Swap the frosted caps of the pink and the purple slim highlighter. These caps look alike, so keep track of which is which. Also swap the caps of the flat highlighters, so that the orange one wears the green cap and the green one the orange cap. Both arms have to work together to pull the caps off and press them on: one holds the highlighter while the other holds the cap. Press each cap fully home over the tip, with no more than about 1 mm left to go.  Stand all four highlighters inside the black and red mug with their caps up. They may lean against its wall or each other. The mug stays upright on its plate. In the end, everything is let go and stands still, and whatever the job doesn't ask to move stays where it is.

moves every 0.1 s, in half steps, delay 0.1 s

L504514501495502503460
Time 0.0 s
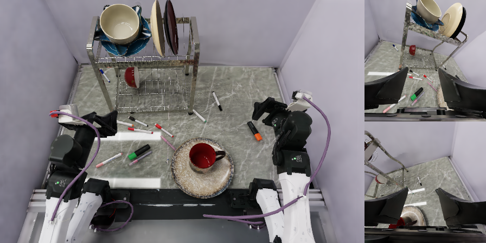C559 R579663363507514599596525490088 L437655355511497599591460489088

L510530500489504506460
L524570501470510521471
L535608500451518535500
L536632501433524550500
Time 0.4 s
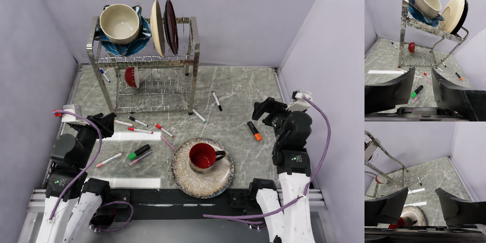C559 R579663363507514599596525490088 L442662355517507598592463487048

L531636498426526559500
L526620491427534563500
L527608485431542564500
L524602482433548565500
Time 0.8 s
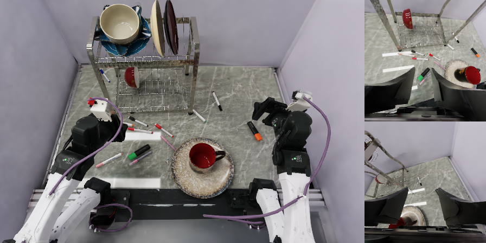C559 R579663363507514599596525490088 L447685356521551583598486484048

L526598479434554561500
L529594477434560557500
L529592477435562555500
L531592477435566551500
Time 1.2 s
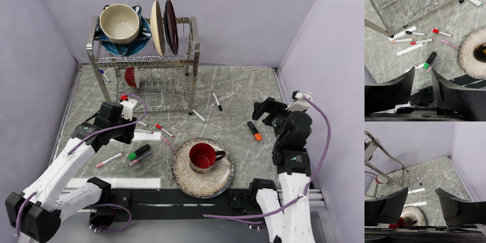C559 R579663363507514599596525490088 L451704354517584551592505461048

L533592478436568549500
L533600478437566545500
L533604478439564541500
L526580481454550530500
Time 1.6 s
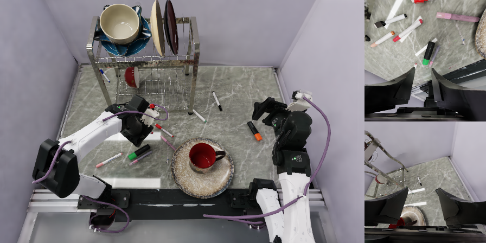C559 R579663363507514599596525490088 L456722351504599515574508433048

L519554485468536518500
L510518490484522507500
L507496493494512501500
L505488493496508499500
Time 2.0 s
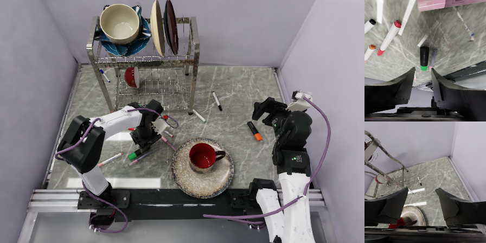C559 R579663363507514599596525490088 L458730350497600503564505423048

L504488491496506499500
L504490491496506499500
L502490488496506499500
L502490490
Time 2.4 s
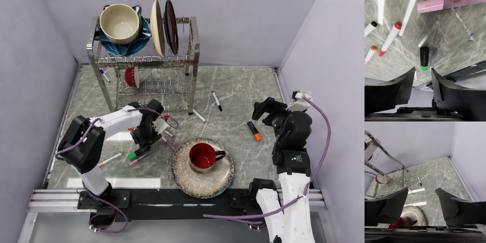C559 R579663363507514599596525490088 L458730350497600503562505422048

L500492490
L499492494
L501494496
L500496500
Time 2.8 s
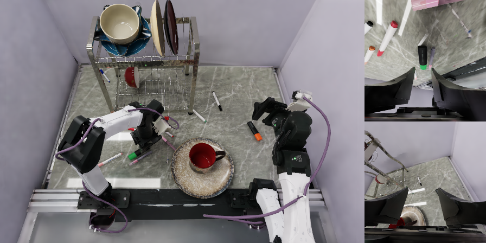C559 R579663363507514599596525490088 L458730348496600501561503421048

L502496502
L501496504
L502496502
L502496502
L502498502
hold
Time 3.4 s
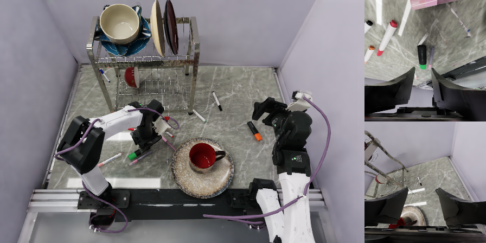C559 R579663363507514599596525490088 L458729348497600502561503421048

hold
hold
L497520504500498500489
L495536507500498500489
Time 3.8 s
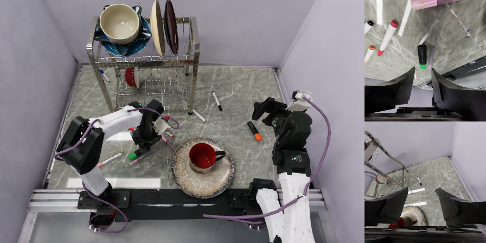C559 R579663363507514599596525490088 L458729348497600502561503421045

L493548507500498500493
L489550504
L490552498
L490550500495498503500
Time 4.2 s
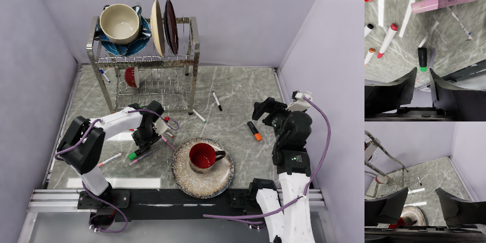C559 R579663363507514599596525490088 L459732349498600503561504421038

L490550498495498503500
L489548496495498503500
L489546496495498503500
L489544496493498503500
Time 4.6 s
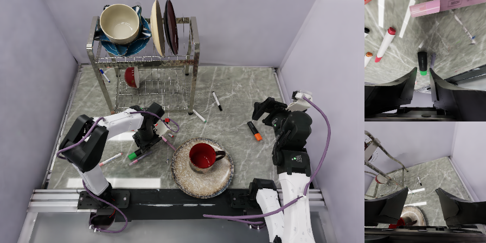C559 R579663363507514599596525490088 L459735349499600504561504421038

L489542496493498505500
L487542495493498505500
L485536493493498505500
L485532491495498503500
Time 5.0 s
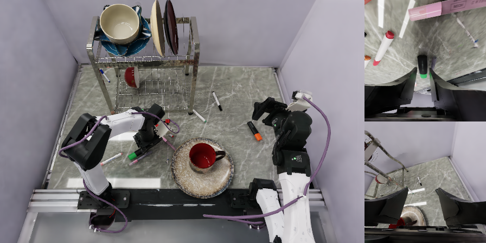C559 R579663363507514599596525490088 L459738350499600504561504421038

L485528493495498503500
L485526491493498505500
L485522493493498505500
L485522493493498505500
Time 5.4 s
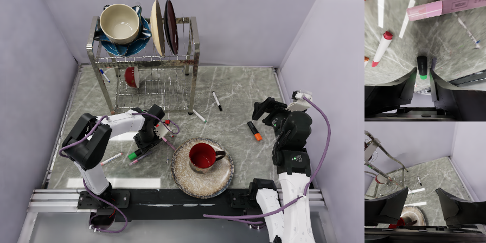C559 R579663363507514599596525490088 L459739350498600503561504421038

L487520493495498503500
L491514494
L494508497
hold
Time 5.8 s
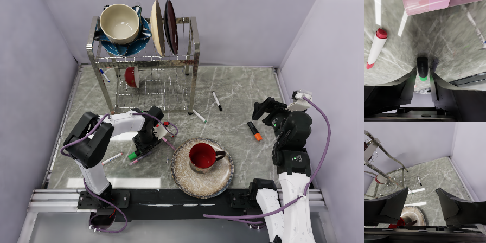C559 R579663363507514599596525490088 L458741349497600501561503421038

hold
L500502500500500500462
L498502500500500500462
L498502500500500502474
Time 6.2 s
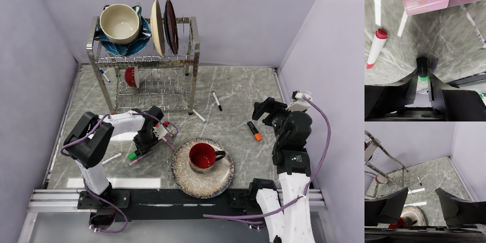C559 R579663363507514599596525490088 L458741349498600501561502421026

L498502502500498502475
L498502502500498502475
R484504497501494506465 L498484502
R468510496502488511465 L498466500
R429522490502470531475 L511424498511516484490
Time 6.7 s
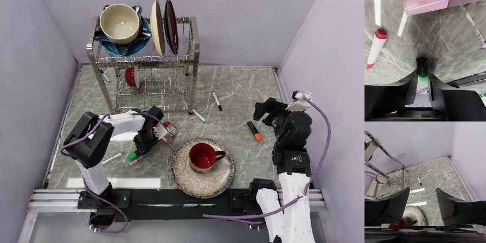C559 R578664363507514599596526490055 L458741349498600501561502421026

R393530486503452549500 L523382498522532468490
R373528484500434565500 L542356494539552446490
R365518482498424575500 L552354485547566436490
R365508482493418580500 L555384470549576436490
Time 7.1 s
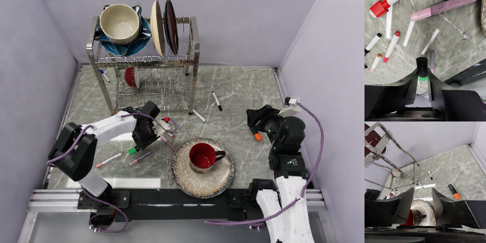C559 R564672361479516596587549510054 L461724350518597517548506412026

R368502479487414581500 L561408469552582441490
R370500477477410577500 L570418477560586440490
R375498472472408572500 L578414484569586438490
R378494467467406565500 L583408489577586437490
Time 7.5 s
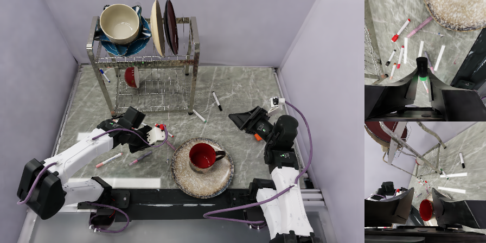C559 R548677361441513579554580527054 L466715344549583526517520403026

R379492461466406561500 L583402491583584438490
R372492453462404552500 L583398491589582440490
R375492452459406545500 L581392491595580441490
R374492454457410535500 L582388487599576441490
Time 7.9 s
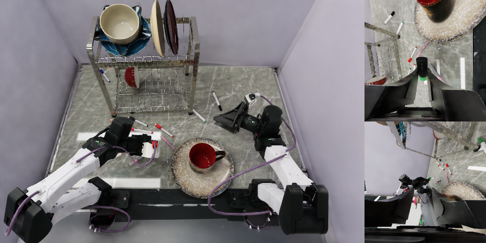C559 R530684358410510543518597515054 L475707342577558528492551415026

R374482456462414529500 L582382485603574442490
R398464470477434522500 L587376480607570443490
R420456481491452517500 L590370478611568442490
R459454488502474513500 L601368474613564442490
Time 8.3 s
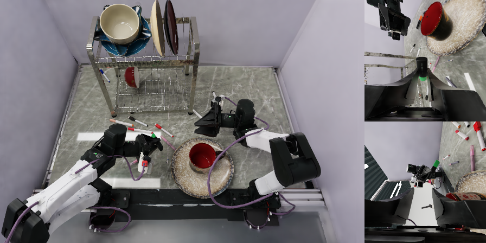C559 R513687354400505507505600495054 L484700341594529520486583446025

R481458494506486509500 L612370470615560442490
R493470497507492505500 L605386473591546452490
R494476499506494503500 L586398478568528462490
R494480499506494503500 L550400483549514469490
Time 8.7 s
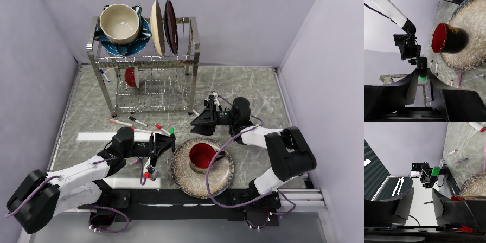C559 R511684353400502503502600496054 L500695339599510502490598480025

R494480501506494503500 L527406489536506472490
R494484501506496503500 L514426501524502480490
R496490499 L510442502517500485490
L510450500512502488490
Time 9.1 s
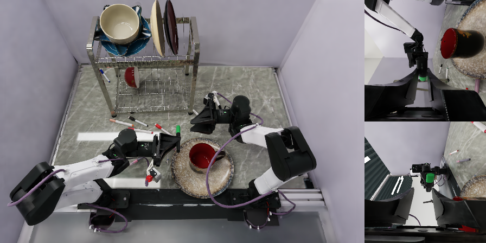C559 R511681353400501501501600498054 L502689338600503500497600491025

L510452500512502488490
L508456500510502490490
L506468499507502493490
L502486498
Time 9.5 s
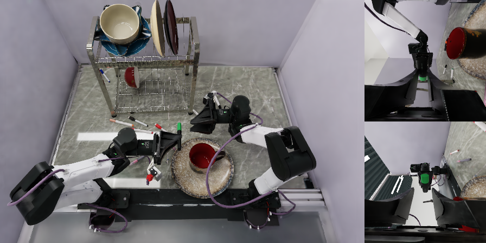C559 R511681353400501501501600498054 L504683338600499499501600496025

L500496498
hold
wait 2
R482498497
R465494493
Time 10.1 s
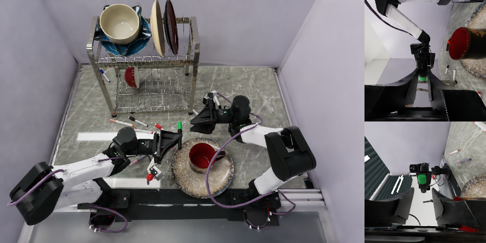C559 R511681353400501500501600498054 L504682338600498499502600496025

R444494493
R433496501 L500504500
R449502513498508498500 L500504500
R466506516496510497500 L500504500
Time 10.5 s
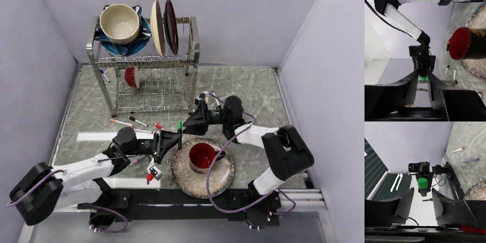C559 R501680350400500496500600500054 L504682338600498499502600497025

R486506518496510497500 L500504500
R495506517496510497500 L500504500
R497506514498508498500
R498506510498506498500
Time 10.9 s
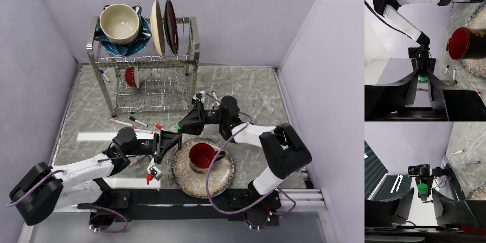C559 R500680351400500498500600499054 L504683338600498499502600496025

R498504510
R499504508
R499504508498504498460
R499504506500502498460
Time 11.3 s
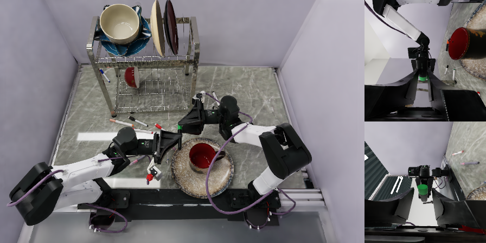C559 R500681352400501500501600498043 L504683338600498499501600496025

R500502502500502500460
R500500502500500500475
R500500500500500500475
R500500500500500500475
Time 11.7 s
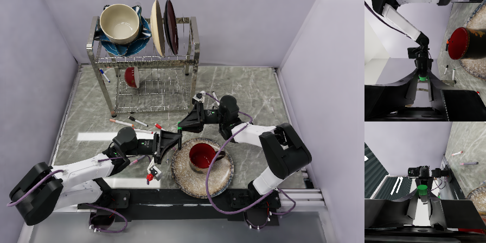C559 R499681352400501500501600498025 L504683338600499499501600496025

R501500515500508500490 L501500486500506498490
R503500529500514500490 L503500472500512498490
R504500542500520500490 L505500460500518498490
R506498556502526500490 L506500448500524498490
R502500551500524500490 L506502448500524498490
R503500562500530500490 L508502438500530498490
R505502568500534500490 L509504430500534498490
R506500574500536500490 L509504422500536498490
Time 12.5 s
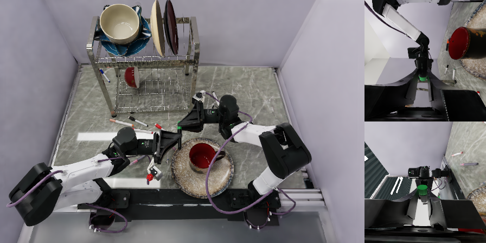C559 R499681352400501500501600499025 L504683338600499499501600496025

R506500574500536500490 L509504422500538498490
R506500576500538500490 L509502420500540498490
R504500552500526500490 L505508442498530500490
R505498536500518500490 L501512462498520502490
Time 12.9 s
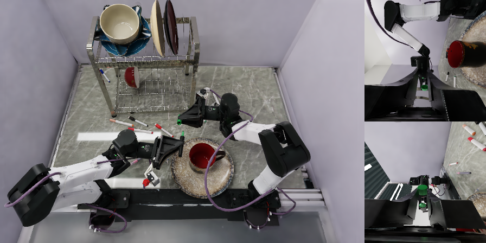C559 R499681361401502515502600498025 L505682329599497485502600496025

R506496532502514500490 L500512465498516502490
R507496528502512500490 L500512469498514502490
R508496520502508500490 L498512477498510502490
R508498514 L497514483498508502490
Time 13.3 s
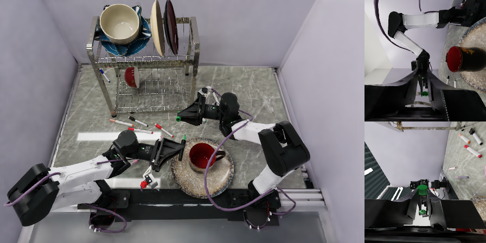C559 R499681364402502521502600498025 L506681326598497479502600497025

R508498510 L496514487498506502490
R506496509 L496514489
R507496507 L496514489
R507496507 L496514491
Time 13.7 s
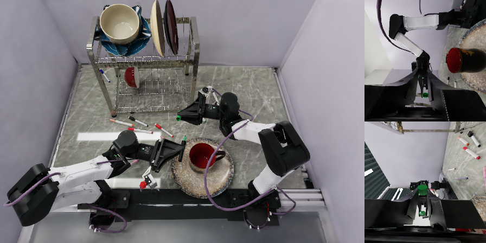C559 R499681365402502522502600499025 L506681325597497478502600497025

R504498503 L497514493
L499510496
L500506498
hold
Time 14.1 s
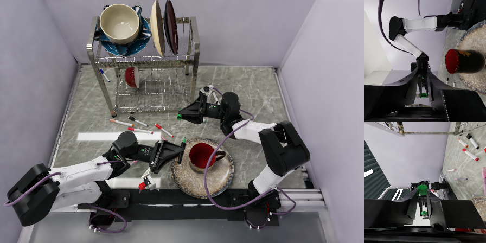C559 R500681366403502523502600499025 L505682324597497476502600497025

L500504500
L500506502
L502504502
L502504502
hold
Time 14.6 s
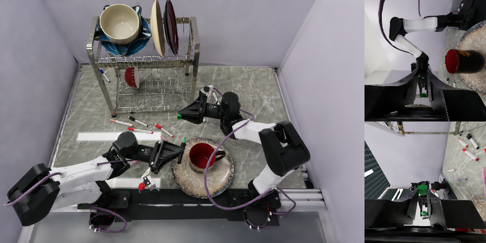C559 R500681366403502523502600499025 L505683324597497476502600496025

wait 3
R517500497 L485500505498498502490
R532500494 L470502509495496503490
R574516488498514489490 L434518526481482517490
R608532478496528479490 L407536541463468532490
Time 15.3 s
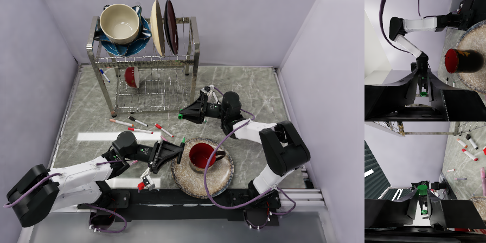C559 R503681367403502524502600499025 L502682325598498478502600496025

R635558467494542458490 L397560548444454546490
R641582466489550441490 L406586547428450558490
R638614471478550421490 L418602546419446564490
R637650473465552406490 L421608550416438569490
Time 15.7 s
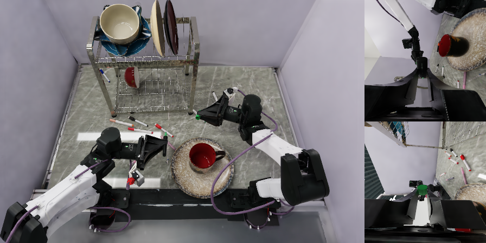C559 R523680364413516547520598503025 L488686334599513501488595473025

R636670469451542395490 L418610547419434572490
R637660465446532388490 L414606545423430573490
R640640459444516386490 L409598548427428574490
R642634450440504387490 L406592545431426574490
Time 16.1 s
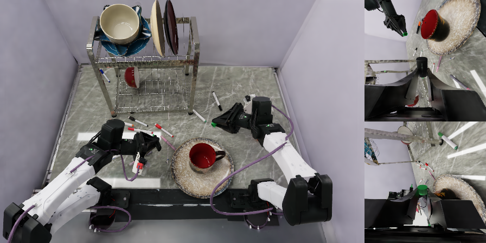C559 R540696365442560556560577479025 L478700341586548518474572436025

R649636443431490391490 L402584546435426575490
R655632436426480396490 L400576544439428576490
R651630435424470408490 L396574545442430579490
R643628433424462420490 L394576543444432581490
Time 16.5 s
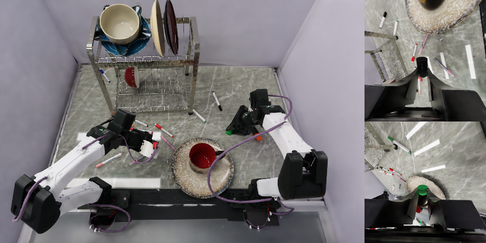C559 R559714363478593530588532466025 L467713349556581520479537410025

R610618437438466441490 L390590542448436582490
R581604446453472458490 L389600540452438582490
R551574459474482475490 L407598529463454566490
R533558468485488485490 L427586519476466550490
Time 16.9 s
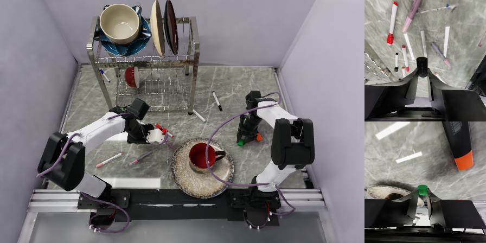C559 R571730359497600504597504475025 L454730355516599506497506400025

R522546470490494490490 L453558511490480529490
R517538466489498494490 L473540513501488516490
R513528464489500494490 L482526511505492507490
R511520463489500496490 L483522503501496506490
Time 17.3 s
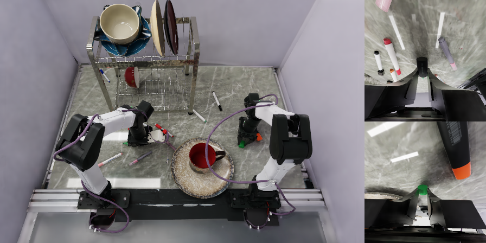C559 R572734360499600505597502478025 L450739357505600503503503400025

R509516461487500495490 L484512499499496506490
R510514459487500495490 L486506499499496506490
R510514457487502495490 L484504497497496506490
R510514459487502495490 L485502495
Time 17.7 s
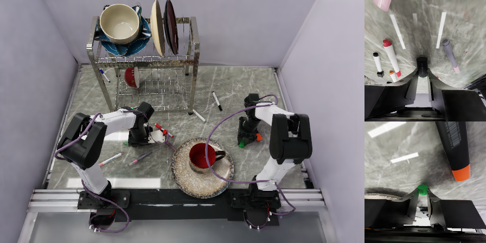C559 R572735360499600505597502478025 L449740357505600504504503400025

R509512463487502495490 L485502493
R506504477490502498490 L485502493
R504504480492500499490 L487502493
R503504482494500499490 L489502494
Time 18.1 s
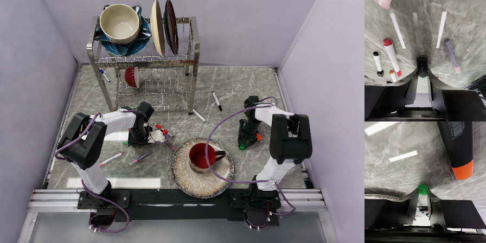C559 R573736357500600502597501477025 L449740357504600504505504400025

R501502486 L493502495
R500502488 L495502495
R500502490 L497500493
R500502492 L497500493
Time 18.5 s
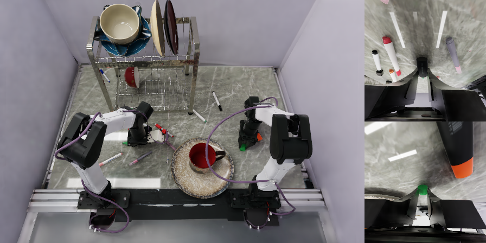C559 R573736356500600501597500477025 L448740357503600504505504400025

R499502494 L497500493
R499502496 L499500494
L499500496
hold
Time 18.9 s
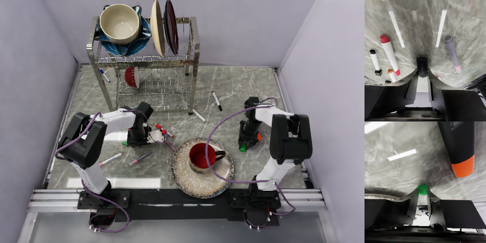C559 R574736356500600500597500477025 L448740357502600503506503400025

hold
hold
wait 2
R500500500 L504500501502502498519
R500498500 L504500501502502498519
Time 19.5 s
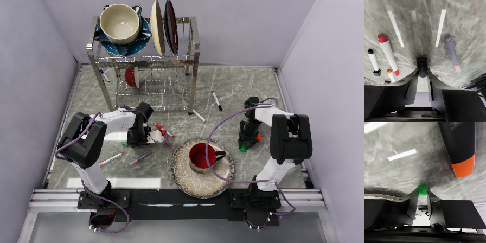C559 R574736355500600500597500477025 L447740356502600502506502400026

R500498500500500500519 L504500501502502498518
R500498502500500500519 L505498505
R500498502500500500518 L505498505
R497496507 L505498505
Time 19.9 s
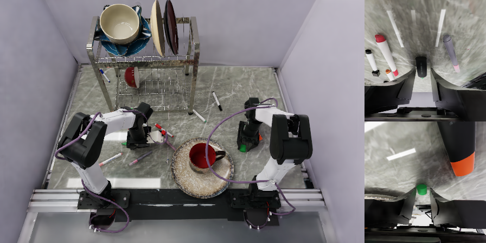C559 R574736355501600499597498477042 L447741356502600502506501400043

R494496509 L505498505
R495496507 L503498505
R495496507
R496476509 L502470502
R498456510 L502444502
R530432526504472503505 L501416504
R560414550507446503505 L503396507
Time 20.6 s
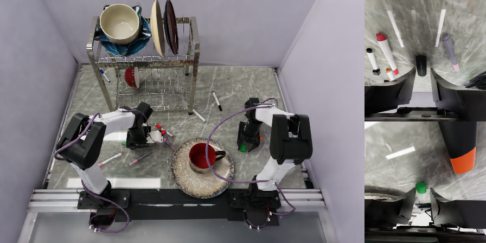C559 R575734353501600496598498479044 L447737356502600503506502400043

R589430568509416504500 L501418504
R603458566507396503500 L497450493
R590488550500402502500 L494478487491500502500
R574504539498416502500 L496486489493500503500
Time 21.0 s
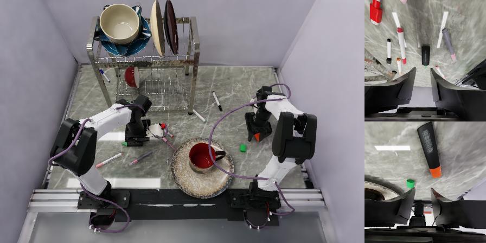C559 R589727363500600500599500516047 L448729357503600505506504400043

R547498531502444500500 L499486496
R525490527506466501500 L502486500
R512486525508480500500 L502488502
R508486524508490500500 L502490502
